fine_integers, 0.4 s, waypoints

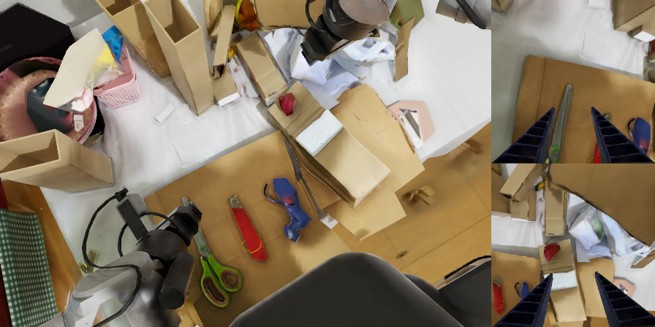R 424 -324 215, 17 6 -98, 4 -100 -6, 59. L 325 55 84, 44 -31 -84, 9 -92 39, 51. Camera 186 -10 989, 17 -11 -98, -52 -85 0
42374,-32418,21549,-30685,-573,-2704,5944,32532,5480,8420,26938,2485,6028,5143

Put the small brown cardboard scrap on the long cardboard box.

42373,-32419,21548,-30684,-550,-2724,6010,36533,18635,5997,26375,2471,10672,5192
